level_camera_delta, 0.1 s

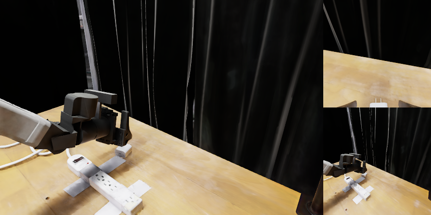R -132 376 575, 40 31 86, 91 -2 -42, 74. Camera 456, 0 43 90, 100 -1 0

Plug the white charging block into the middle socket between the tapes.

R503535501497499503501
